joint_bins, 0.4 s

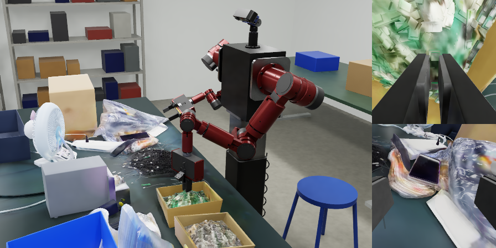R joints 52 -92 78 115 -51 -15 -153, 286 -440 136, 92 -2 -39, 10 -95 29, 78. L joints -116 -106 111 -87 5 117 -44, 445 318 79, 0 0 -100, 34 -94 0, 7. Camera 945 1676 884, -32 -88 -34, -94 34 0

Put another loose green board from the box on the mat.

128 128 128 128 128 128 128 254 131 128 137 113 131 132 136 5
